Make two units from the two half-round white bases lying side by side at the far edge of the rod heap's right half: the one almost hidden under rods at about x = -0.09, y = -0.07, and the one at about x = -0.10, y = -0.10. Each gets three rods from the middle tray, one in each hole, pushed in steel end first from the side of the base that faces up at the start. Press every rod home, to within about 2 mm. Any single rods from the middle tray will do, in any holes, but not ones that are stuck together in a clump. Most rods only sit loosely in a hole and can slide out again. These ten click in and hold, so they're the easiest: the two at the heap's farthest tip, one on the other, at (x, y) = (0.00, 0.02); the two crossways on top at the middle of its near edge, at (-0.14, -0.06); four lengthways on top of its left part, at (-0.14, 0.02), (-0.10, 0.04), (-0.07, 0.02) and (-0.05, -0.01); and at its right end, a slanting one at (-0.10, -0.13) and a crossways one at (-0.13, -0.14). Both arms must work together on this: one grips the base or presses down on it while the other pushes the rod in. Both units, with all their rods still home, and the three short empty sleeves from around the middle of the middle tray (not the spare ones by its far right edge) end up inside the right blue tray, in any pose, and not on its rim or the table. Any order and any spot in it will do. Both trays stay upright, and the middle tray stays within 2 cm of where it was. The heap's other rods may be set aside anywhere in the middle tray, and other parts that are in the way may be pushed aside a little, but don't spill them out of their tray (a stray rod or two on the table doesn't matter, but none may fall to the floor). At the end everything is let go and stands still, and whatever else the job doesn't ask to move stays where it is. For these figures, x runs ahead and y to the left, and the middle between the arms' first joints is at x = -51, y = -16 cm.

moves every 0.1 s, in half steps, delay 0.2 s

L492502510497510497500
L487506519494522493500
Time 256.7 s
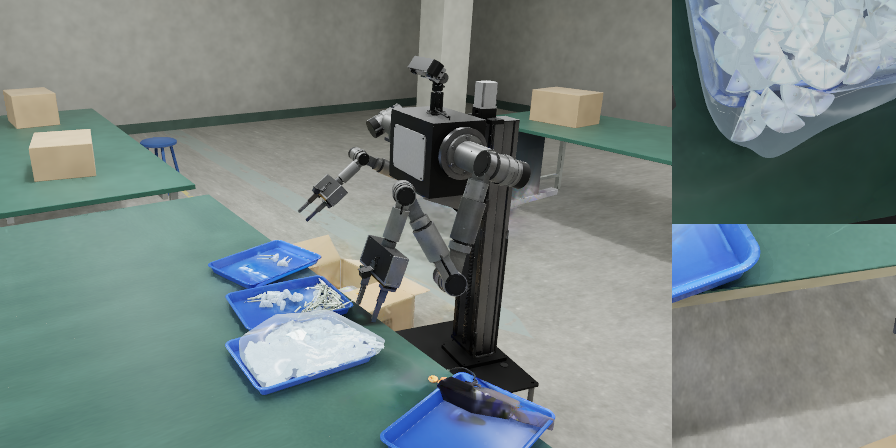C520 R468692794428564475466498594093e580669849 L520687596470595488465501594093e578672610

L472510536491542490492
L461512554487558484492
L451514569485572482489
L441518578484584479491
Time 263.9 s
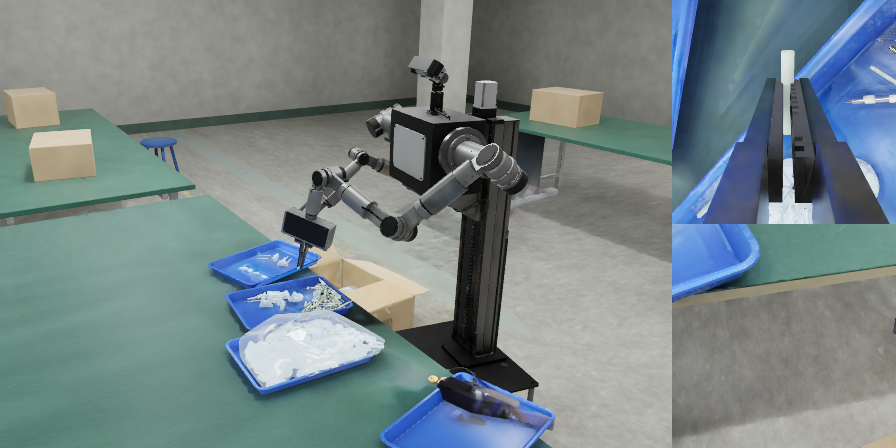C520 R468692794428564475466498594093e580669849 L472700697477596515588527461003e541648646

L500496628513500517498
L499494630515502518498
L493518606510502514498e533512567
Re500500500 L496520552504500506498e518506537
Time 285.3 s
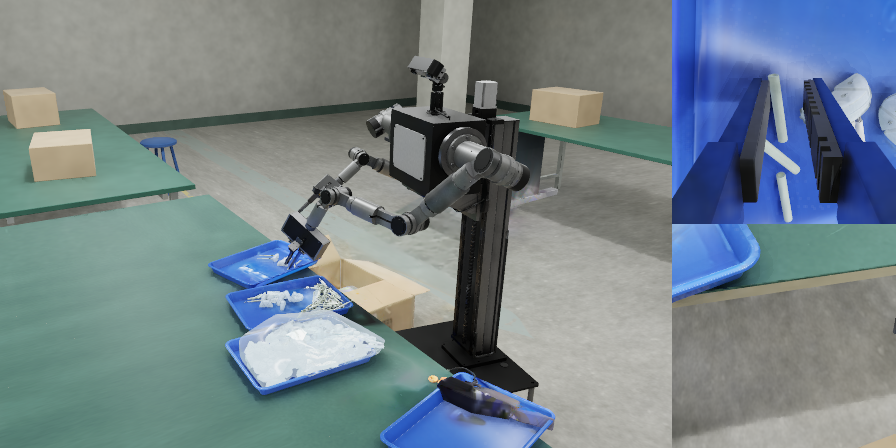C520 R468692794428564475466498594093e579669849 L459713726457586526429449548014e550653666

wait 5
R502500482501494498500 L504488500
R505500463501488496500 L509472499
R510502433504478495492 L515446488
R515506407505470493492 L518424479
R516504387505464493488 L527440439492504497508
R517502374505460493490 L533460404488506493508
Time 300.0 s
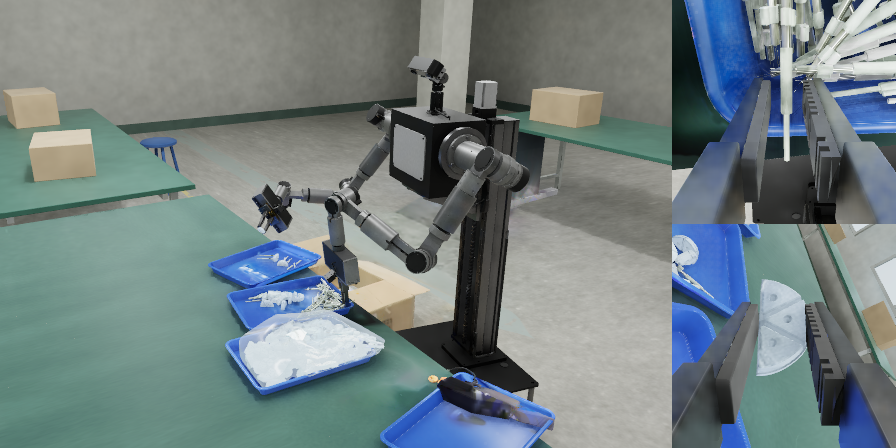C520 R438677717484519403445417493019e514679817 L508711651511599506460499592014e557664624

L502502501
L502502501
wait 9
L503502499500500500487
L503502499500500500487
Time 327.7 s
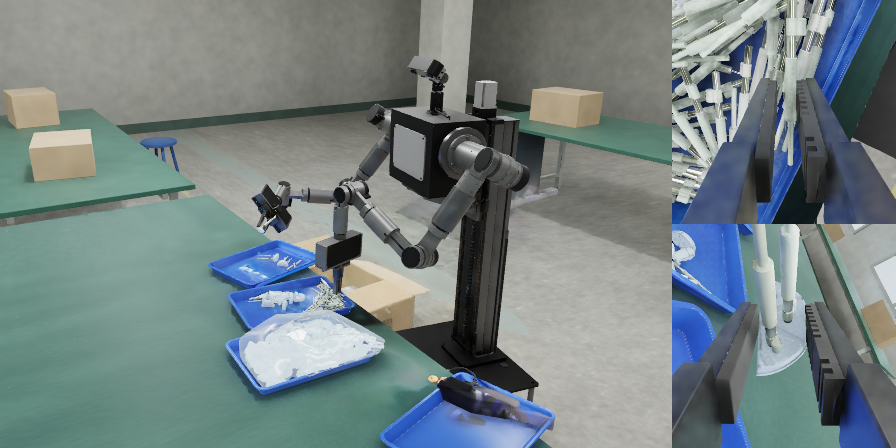C520 R437677718483519403445417494020e514679817 L502710669496600502568501573008e555664633

L500506504
L499506504
L499506504
L500506504
L499506504
L499506504
L500506504
L499506504
L499506504
L499506504
L497496503
L495488502498498499500
L492494505
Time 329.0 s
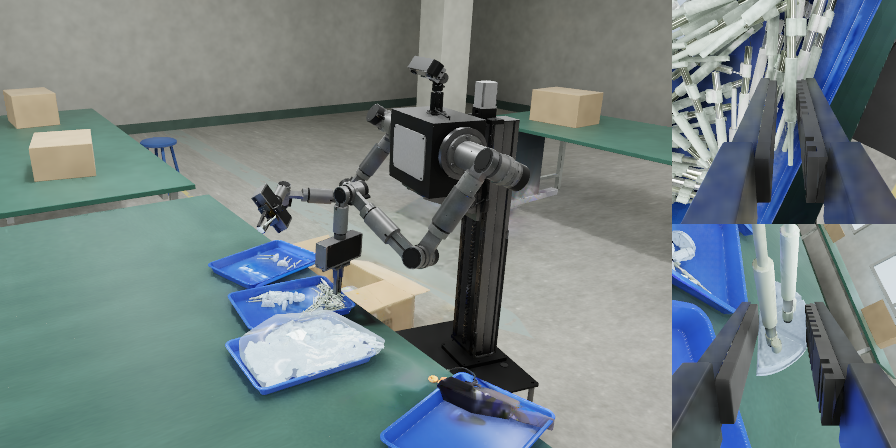C520 R437677718483519403445417494020e514679817 L502710669496600503568501573008e556665634

L491504507497500497500
L497508503
L500508500
L501506498e507508509
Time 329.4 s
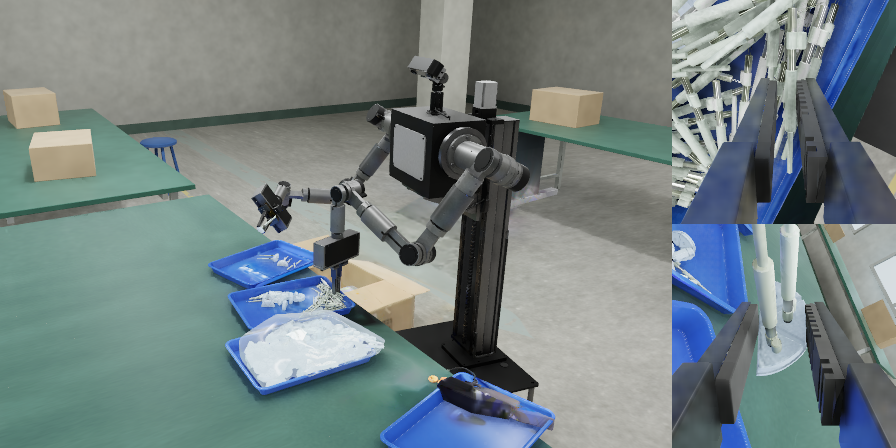C520 R437677718483519403445417494020e514679817 L501710669498600501567500574008e554663635

Le505506510
hold
hold
hold
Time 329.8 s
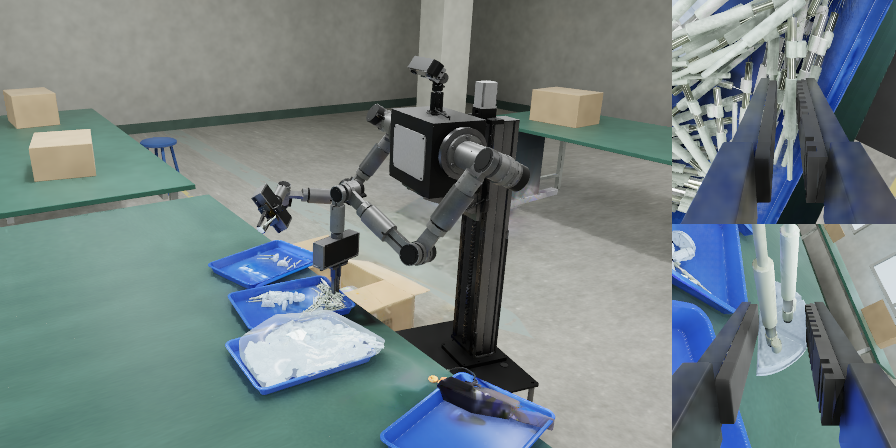C520 R437677718483519403445417494020e514679817 L500710670498600501567501574008e555664637

L504500501
L505500504
L504502501501500498492
L502502501501500498492
hold
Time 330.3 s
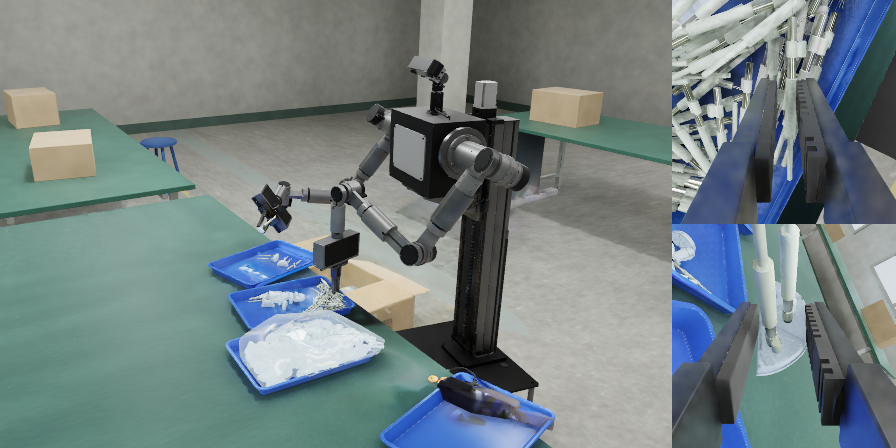C520 R437677718483519403445417494020e514679817 L500710670498600501567501574006e555664637

hold
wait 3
L503496499497500497498
L503492497494500493498
L501492496489500490498
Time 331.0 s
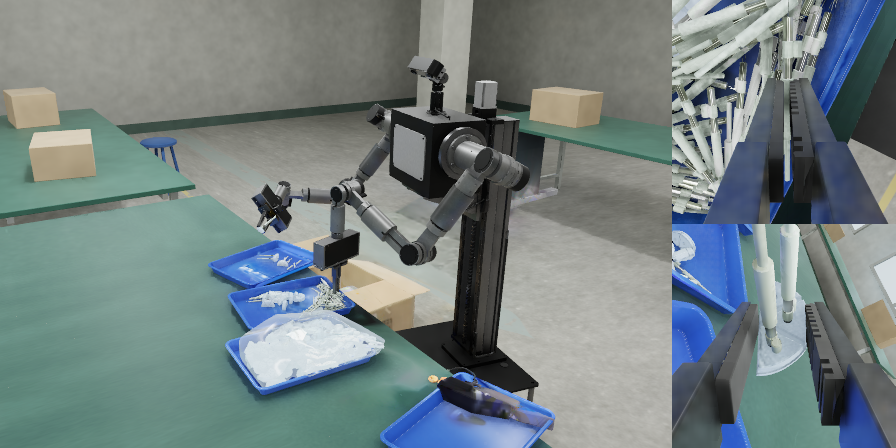C520 R437677718483519403445417494020e514679817 L501710670498600501567500574003e554663638

L501492498486500486498
L503492499487500484498
L501492498487500484498
L499478502491500490498e480474531
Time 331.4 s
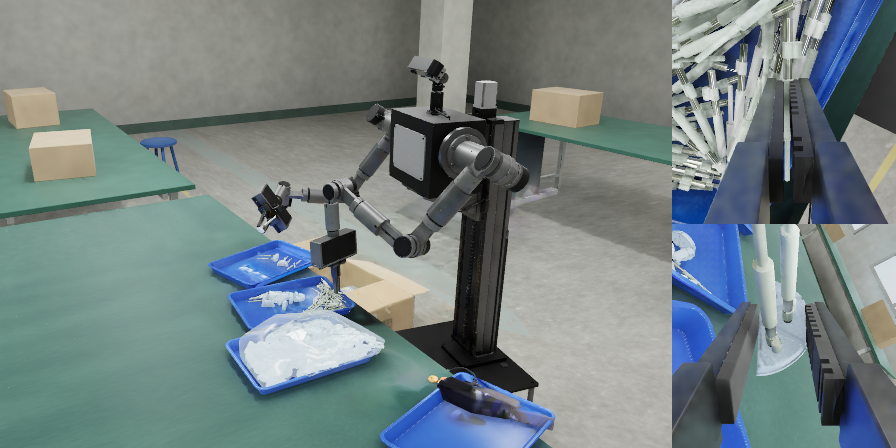C520 R437677718483519403445417494020e514679817 L502710669508599492567500574003e550659641

L497466501495500496498e486478527
L497472503
L499478504
L499486502
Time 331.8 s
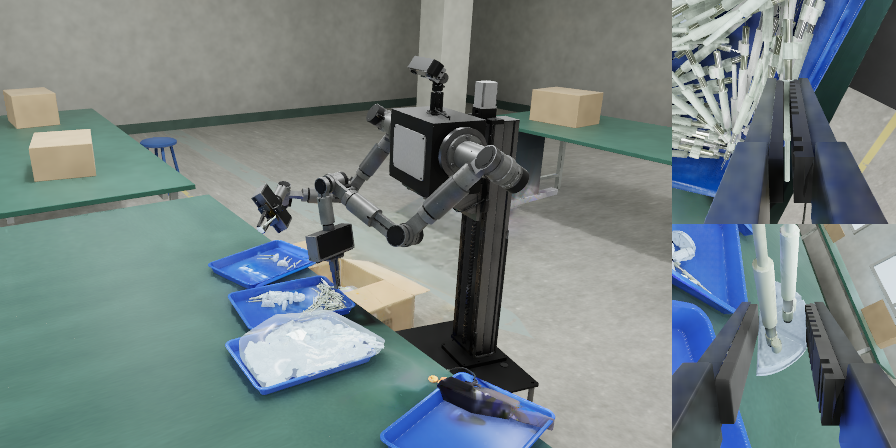C520 R437677718483519403445417494020e514679817 L502706669515598486567500574003e546654646

L500492500
hold
hold
hold
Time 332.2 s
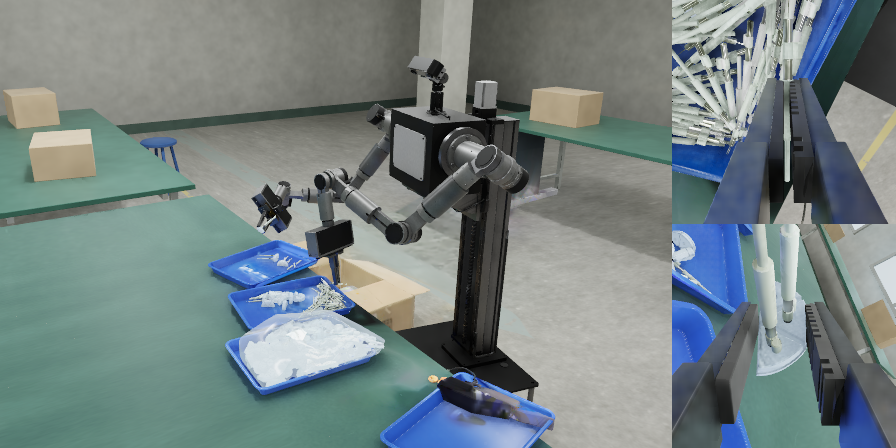C520 R437677718483519403445417494020e514679817 L502702669515598486567501574003e545652647

hold
L500484500
L498468499
L478456520513478511498
L458450540528458521498
L446462555541446522498
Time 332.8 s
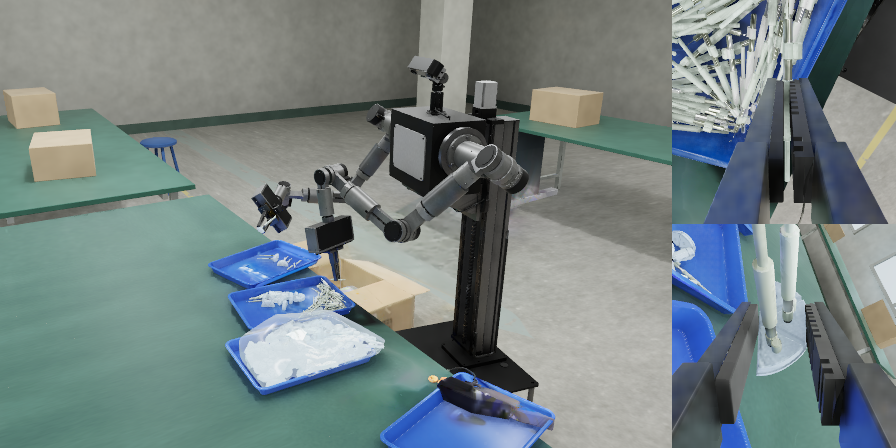C520 R437677718483519403445417494020e514679817 L501698670514598488565500576003e544651648

L439472563550434521498
L437472566555434514498
L437472566557436508498
L437472566561438503498e527526514
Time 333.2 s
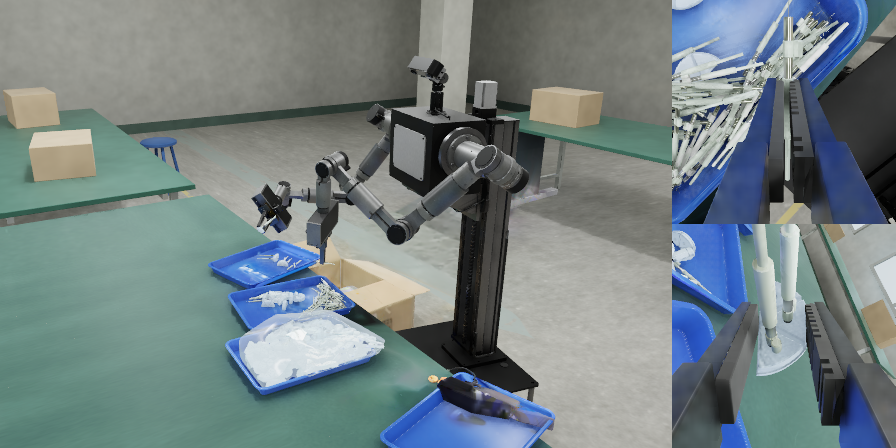C520 R437677718483519403445417494020e514679817 L488689682496597523527479594003e547654651

L439472567565442498498e529528513
L438472564567446491498
L438472564569450485498
L437468566573456482498
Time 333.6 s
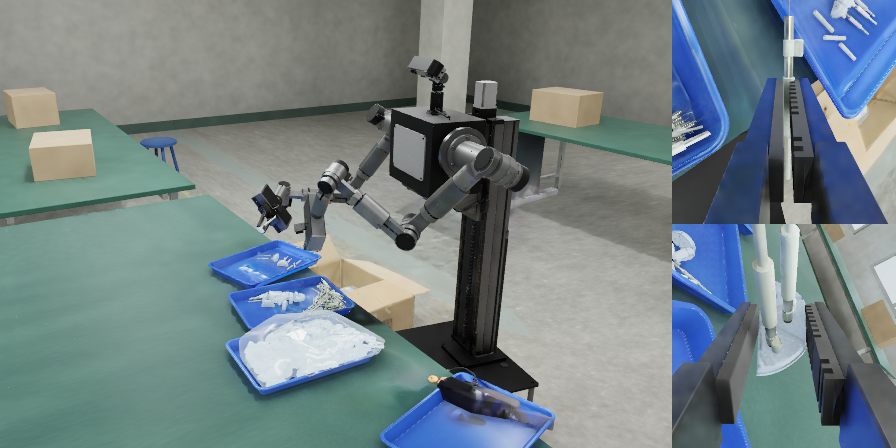C520 R437677718483519403445417494020e514679817 L476683695477580555490442581003e552658655

L437468566576462479498e520512514
L439470561572470480498e510510495
L443474556565476479498
L450490548542486486498
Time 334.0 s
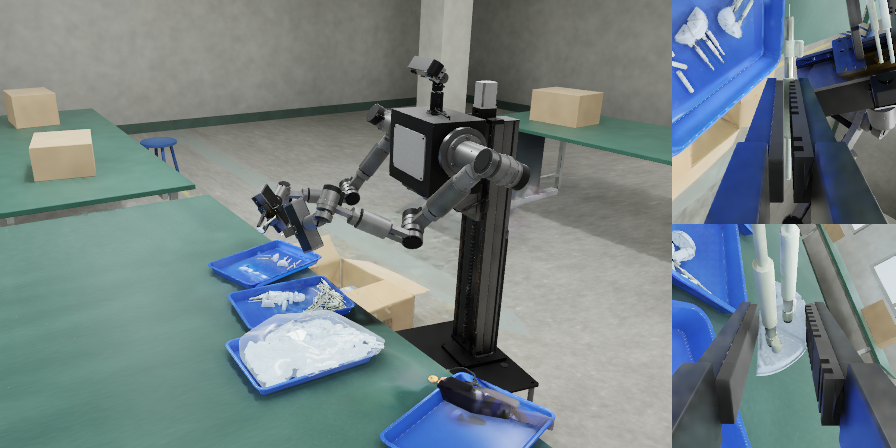C520 R437677718483519403445417494020e514679817 L460675711461541583457413523003e556660662

L459504540519494494498
L472506530507498498498e486496475
L482504519e490502471
L490506509
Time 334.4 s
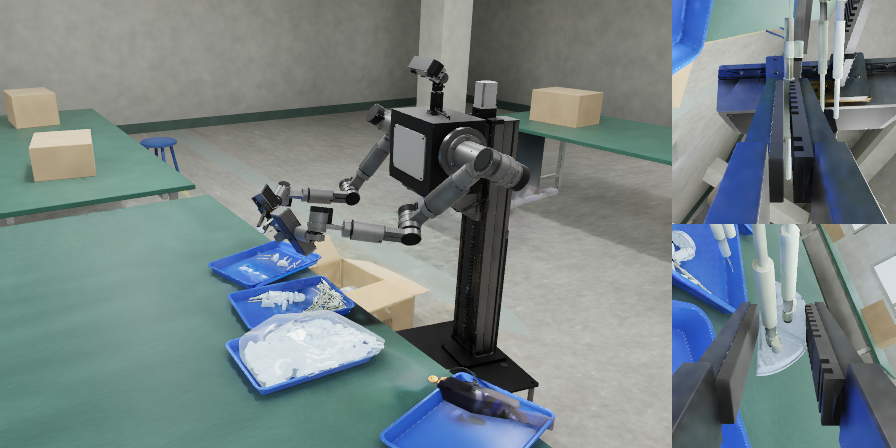C520 R437677718483519403445417494020e514679817 L451674720456522587448415495003e555658663

L493504506
L497502503
Le502504490
Le502506490
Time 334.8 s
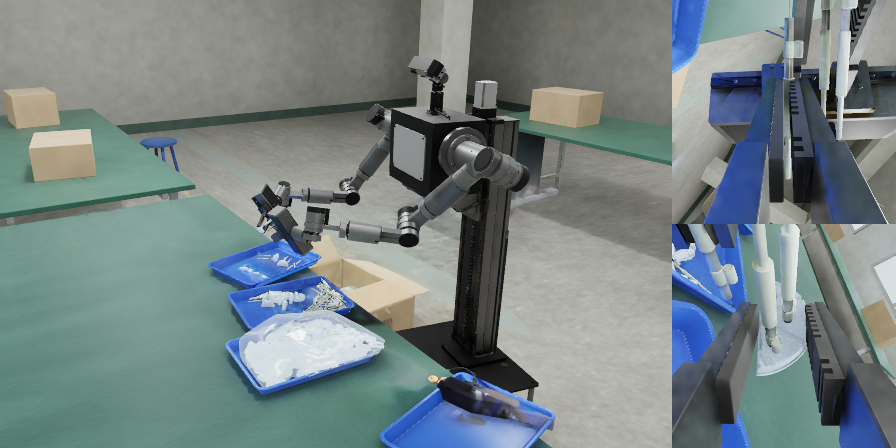C520 R437677718483519403445417494020e514679817 L449675723456521587448415495003e553658659

hold
hold
hold
L496488492501500498498
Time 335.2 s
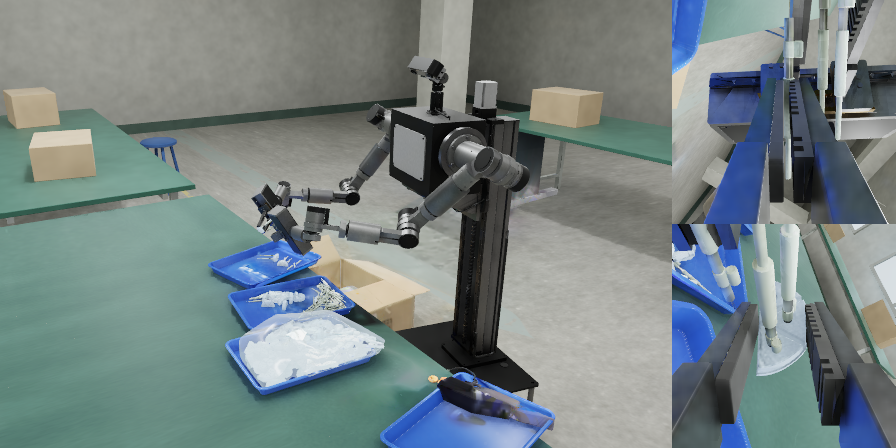C520 R437677718483519403445417494020e514679817 L448675723456521587448415495003e553658658

L495478485
L488486485
L484500486
L481506487e485494467
L481508489e485492465
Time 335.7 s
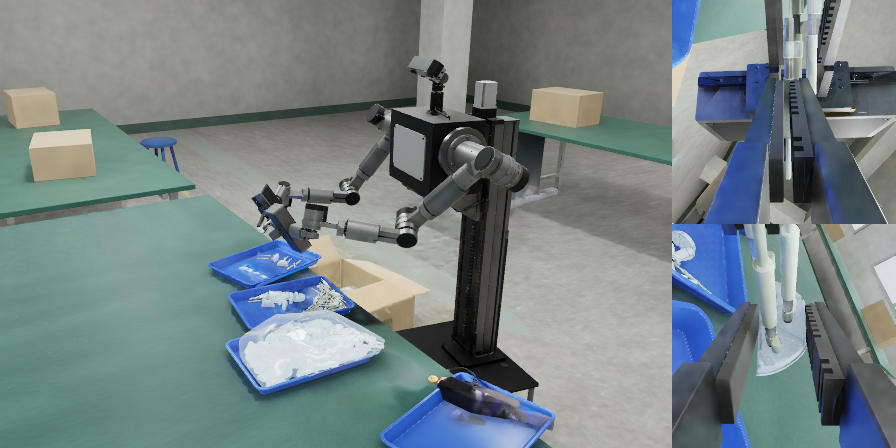C520 R437677718483519403445417494020e514679817 L447673721456522587447415495003e551657656

L485510490
L483510487
L487508489
L490504492
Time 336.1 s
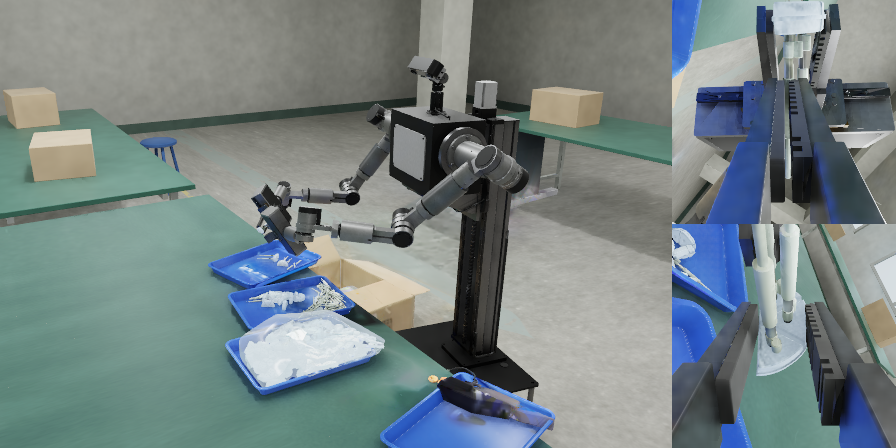C520 R437677718483519403445417493020e514679817 L444674719457521588447415494002e548654651

L498502499
L505498504
L506500502
L505500504e506510489
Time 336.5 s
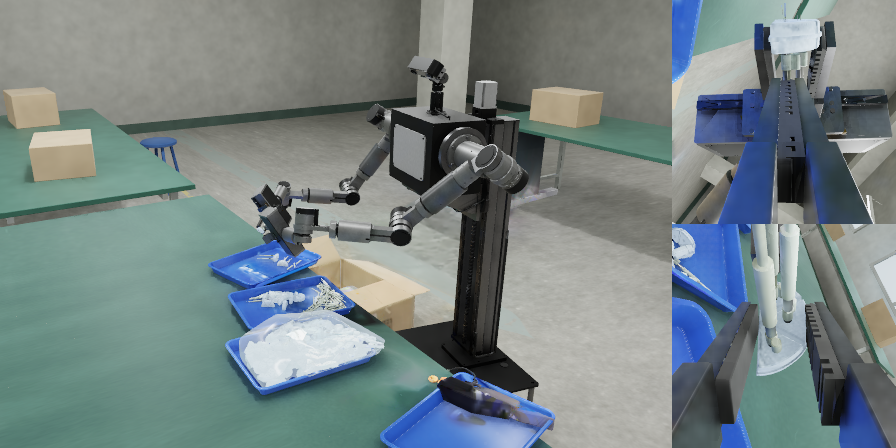C520 R437677718483519403445417494020e514679817 L443675718456521587448415495000e547653650

Le502506488
hold
hold
hold
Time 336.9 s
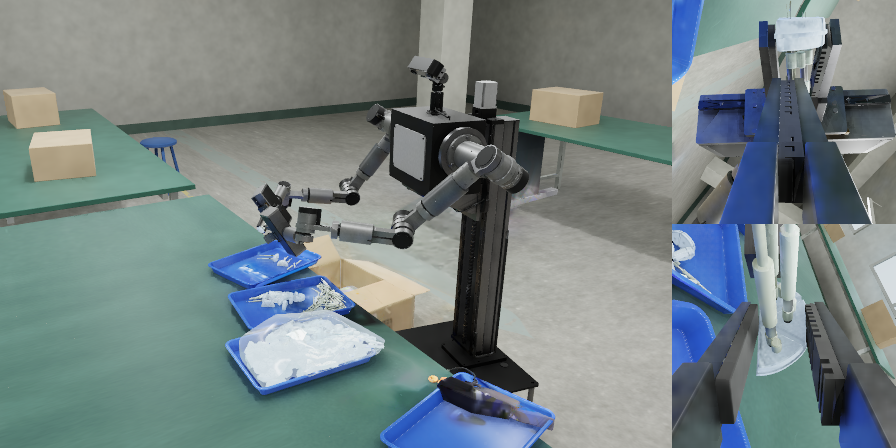C520 R437677718483518403445417494020e514679817 L443674719456522587448415495000e548655649

L504500501501500498514
L506498502501500498510
L504498501
hold
L506500483
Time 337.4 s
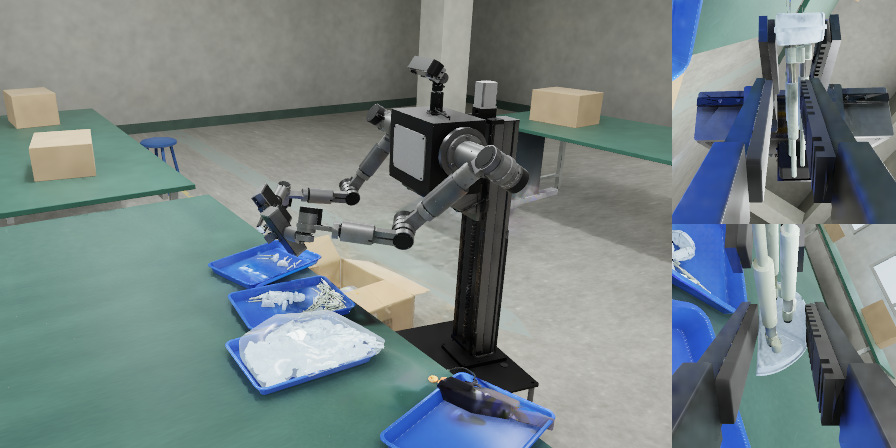C520 R437677718483518403445417494020e514679817 L444674719456521587447415494012e548655650

L512496468
L524496441490504509500
L535496417479508518500
L534510413457520535500
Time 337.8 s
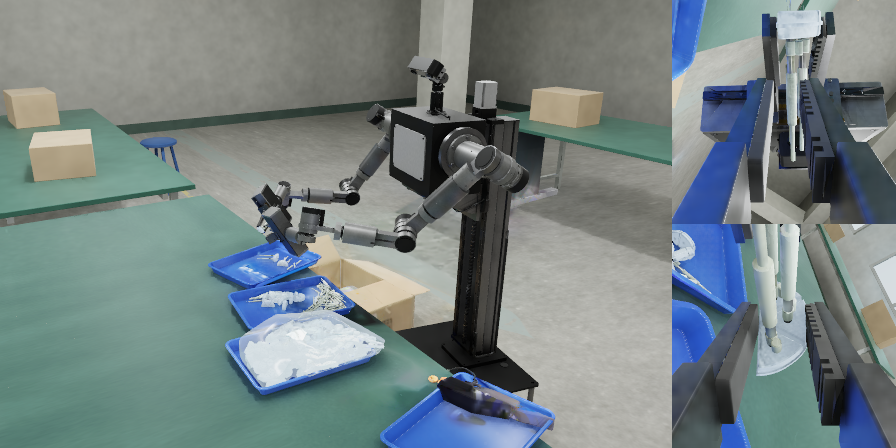C520 R437677718483518403445417494020e514679817 L446673714457522587448415496011e550658647

L530518413438530552500
R497508497503500491490 L528518412436536553500
R494516493509500482490 L531520411436540551500
R487532489515504465490 L531518411440546548504
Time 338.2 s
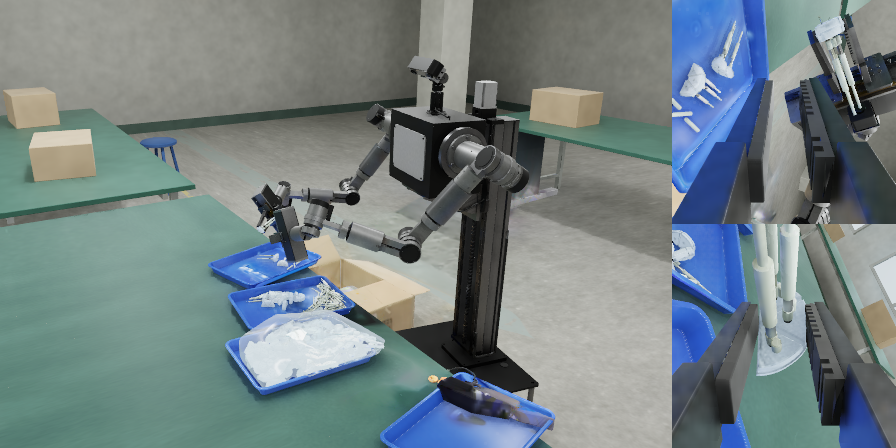C520 R437677718483518403445417494020e514679817 L453675698461537584473408527011e552660636

R483548483519506449490 L531516411442552547500
R481558476525510439490 L530518413445558544500
R479564471530516430490 L531520411447560540500
R476564472531520433490 L531518411451564535500
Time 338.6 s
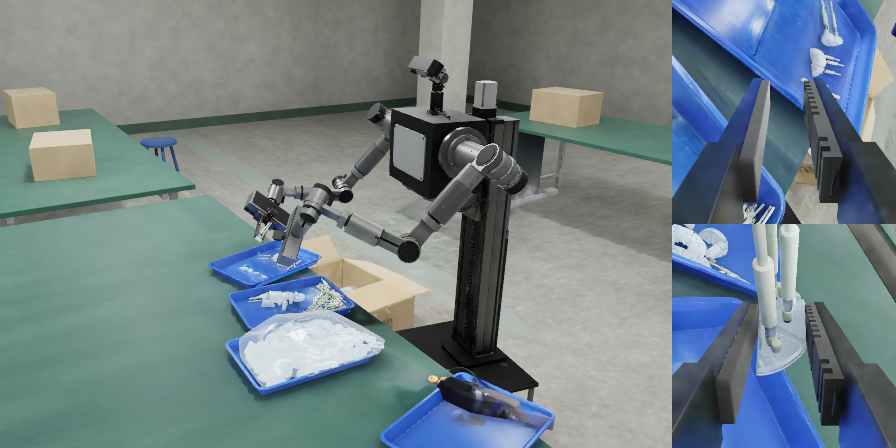C520 R435686714489535407420442487019e506674814 L461680677472564572531436570014e549653619

R476564472532524435490 L531516411451568533500
R482564479526520452490 L531514411455570530506
R485562484521516467490 L530516413457574525506
R493554491511510483490 L528516412461576520500
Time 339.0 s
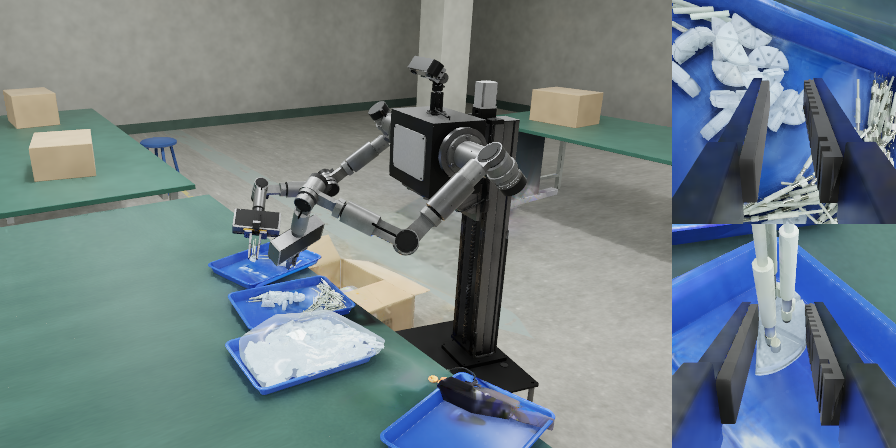C520 R430701708499558419401491494019e494665804 L468684658484582554579477557016e546642608

R500544496 L529516410462578516500
R503534499 L528514419468574512500
R502522501 L525512426472568507500e492478499
R500512500 L519508443480552503500e492486504
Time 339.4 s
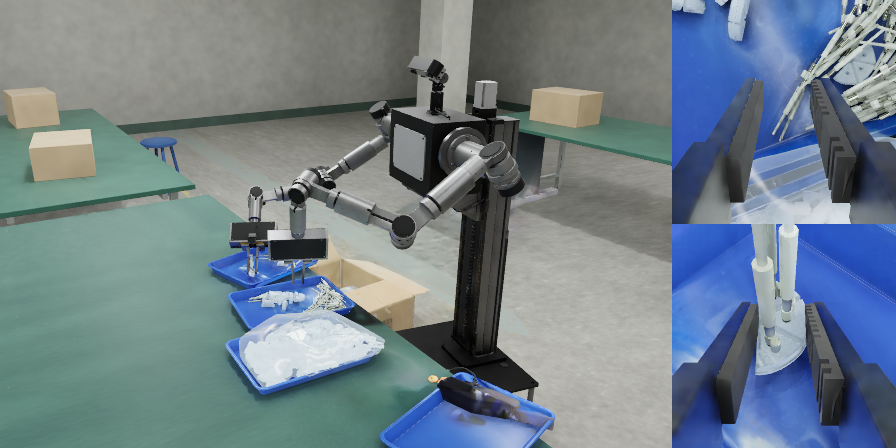C520 R430713707503564423400503499019e490661799 L475688639498594533600501504020e543632603

R498506499 L515506459487540501500
R500502500498500499518 L510504472491528501500
R500500500498500499518 L507504481494516500500
R500500500500500500513 L504502489496510499500
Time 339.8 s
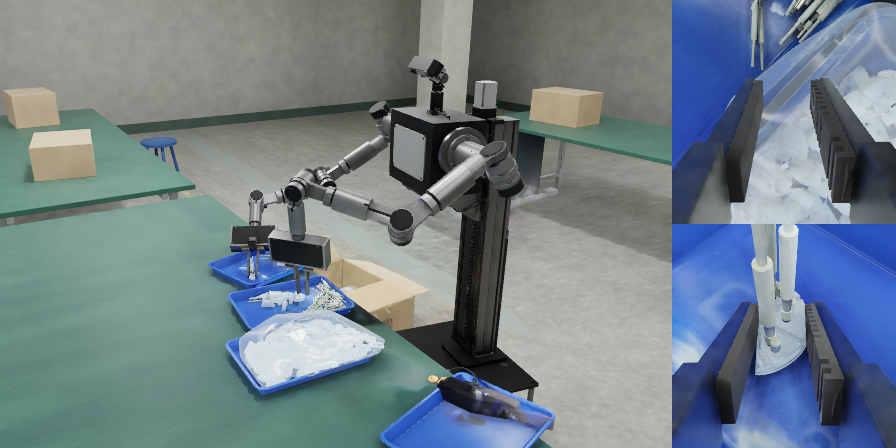C520 R430715707503564423400503499021e491662799 L479690628505598519594502466020e542629602

L501500492498506499500
L499500497
Le499506508
Le499508508
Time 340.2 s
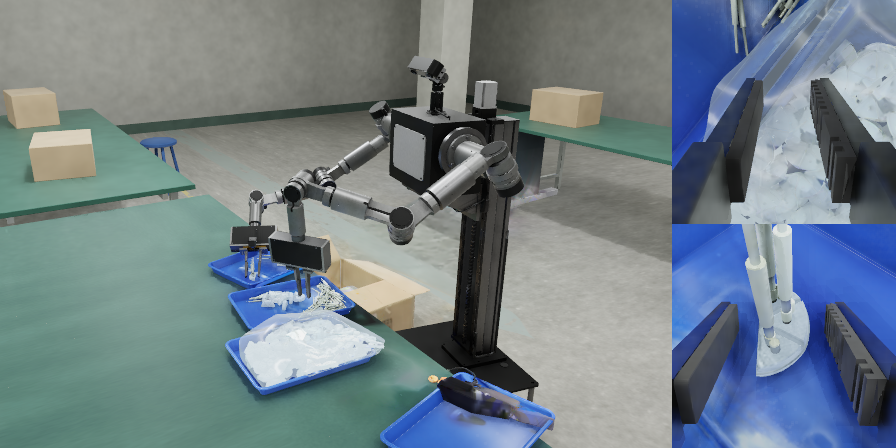C520 R430715707503563423400503499036e491662799 L480691625507599516591500459020e541628602

hold
hold
hold
hold
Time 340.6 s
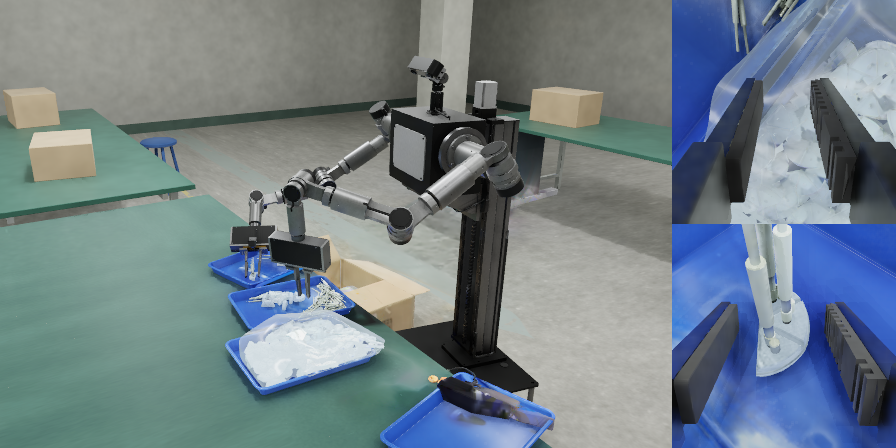C520 R430715707503563423400503499036e491662799 L479691625506599515591500459020e541628603

R499490515
R498478529
R496454545
R497436559
R519426535502494501500
R540418506503488503500
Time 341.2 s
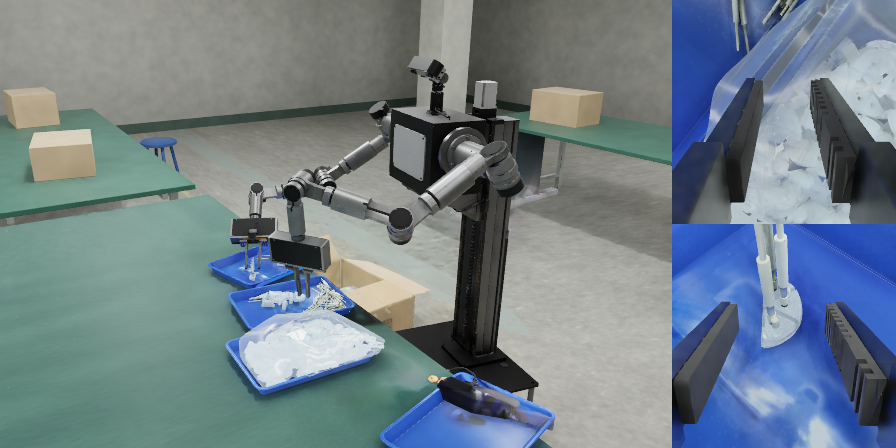C520 R429708714502564423400503500036e491663803 L479691625506599515591501459020e541628603

R573456459501482503500
R595494422502476501500
R601502411502474501500
R596496412499476502500
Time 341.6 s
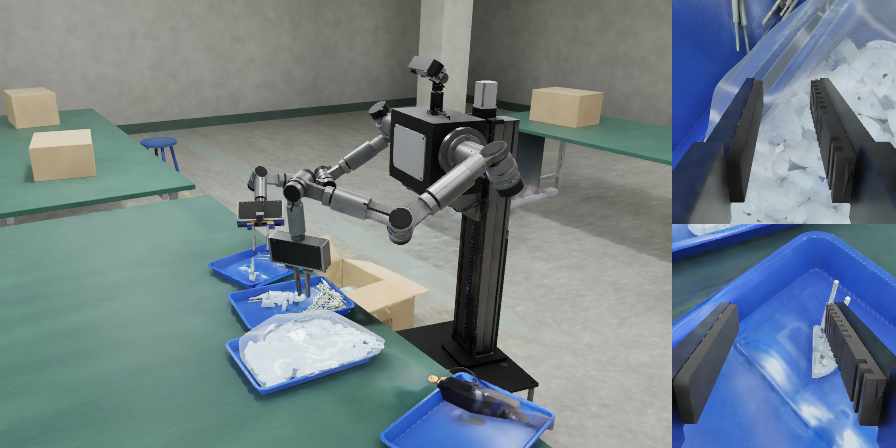C520 R440695711509564424401502490036e492663804 L479691625506599515591501459020e541628603

R596498412499476502500
R596500412499476502500
R598500413499476502500
R596500414497476501500
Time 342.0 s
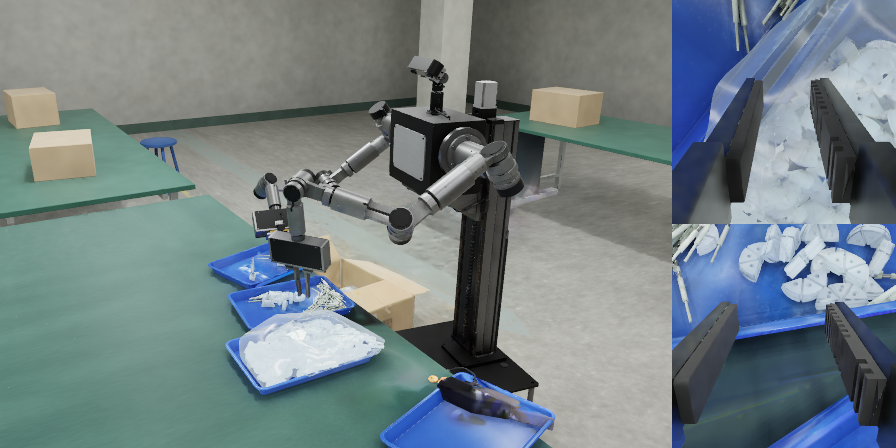C520 R462695692523565427404501471036e496664793 L479691625506599515591501459020e541628603

R583514420497480501500
R571526428500484500500
R549538448501490498500
R528546465e526500471
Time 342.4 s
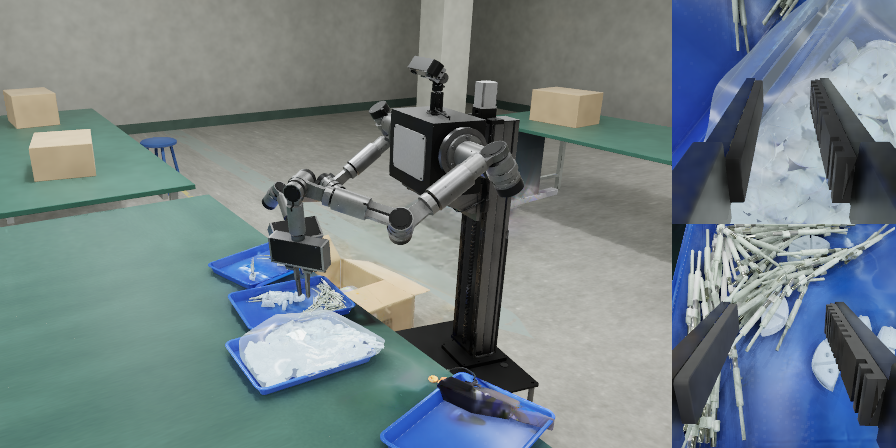C520 R481698675534564431410501456036e500662780 L479691625506599515591500459020e541628603

R516536480e522504480
R512522485
R503512491
R500504494
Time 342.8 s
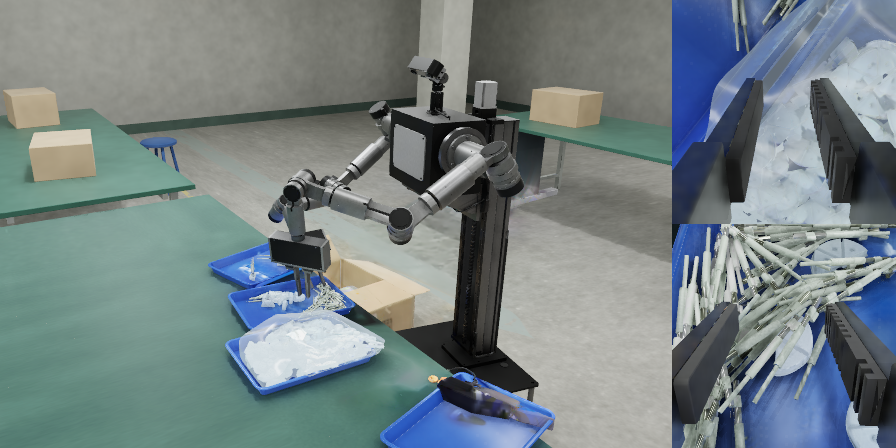C520 R487706668536564433411501454036e504662774 L479691625506599515591500459020e541628603

hold
hold
hold
hold
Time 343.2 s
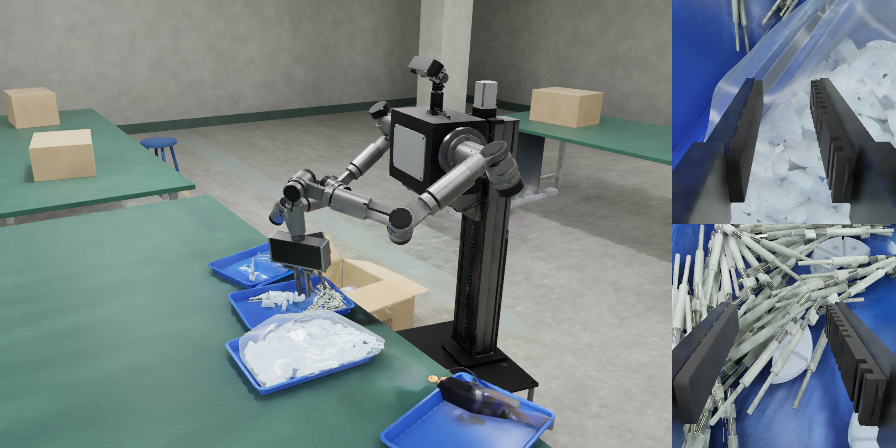C520 R487707667536564433411501454036e504661773 L479691625506599515591500459020e541628603

R493504514500502500495
R486510527498502499495
R477520539498504499492
R472526547500506500494
R486532527
R499538502
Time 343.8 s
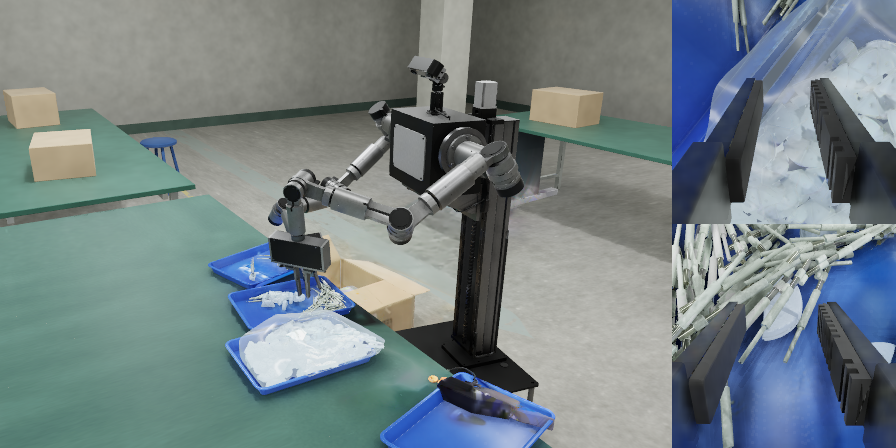C520 R483710672534564431410500456029e504664777 L479691625506599515591500459020e541628603

R504522489
R506504483
R509500480
R510500478
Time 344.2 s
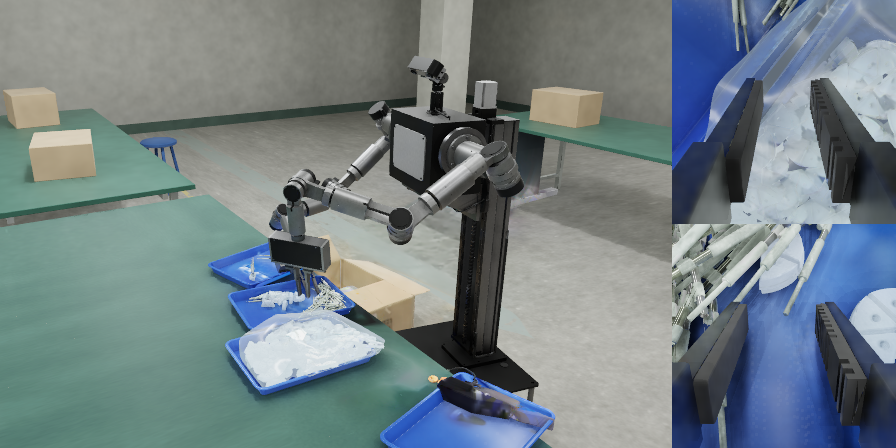C520 R482715674534564431410501457028e505665779 L479691625506599515591500459020e541628603

R509500480
R508500484
R507498488
R505500491
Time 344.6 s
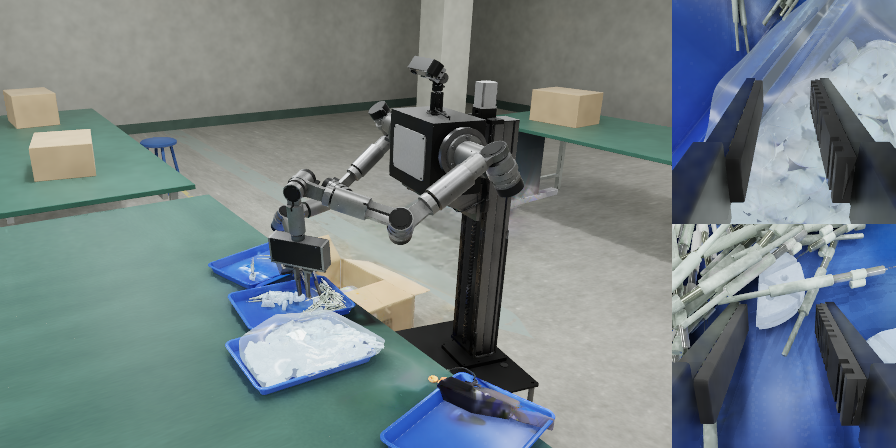C520 R484715669534564431410500457028e505664776 L479691625506599515591500459020e541628603

R503500497
hold
hold
hold
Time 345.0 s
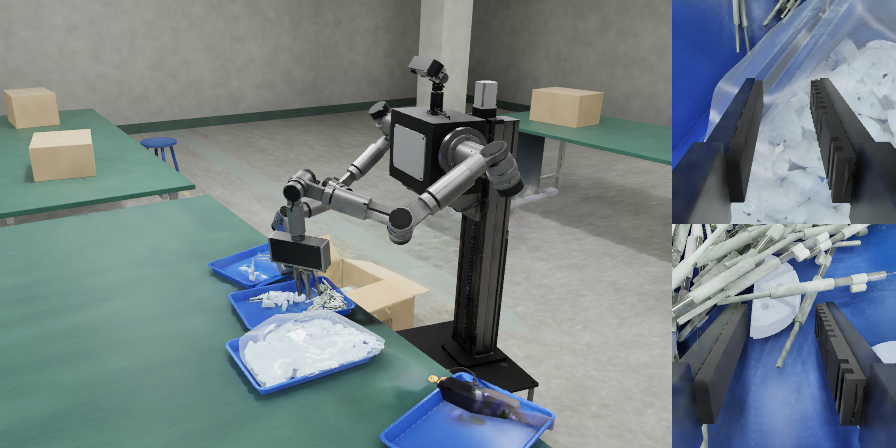C520 R485715668533564431410500457028e506663775 L479691625506599515591500459020e541628603

R502500501502502501495
R505502504500502500495
R506502502500502500494
R504500500
R502500501500502500478
R502500501500502500479
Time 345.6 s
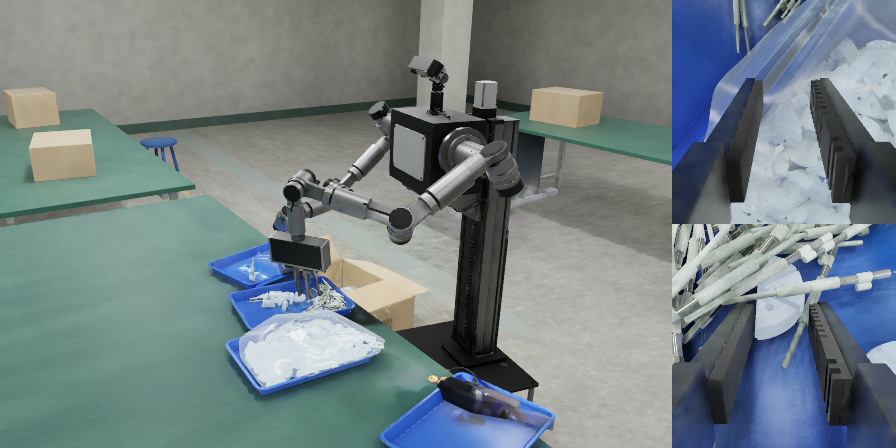C520 R485715668532564430409500458022e507664775 L479691625506599515591500459020e541628603

R500500500500500500485
R500500500500500500486
R500500500502500501486
hold
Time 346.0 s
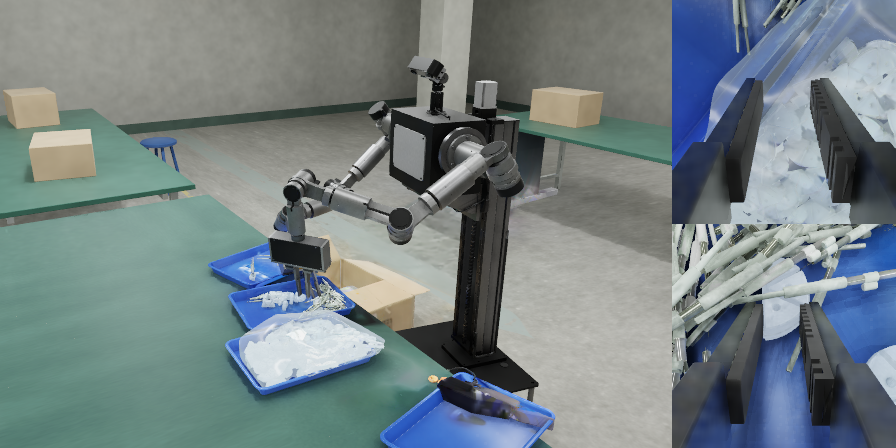C520 R486715668532564430409500459015e507665776 L479691625506599515591500459020e541628603

hold
R494496511505500508490
R489492517513500517490
R498488512520500533490
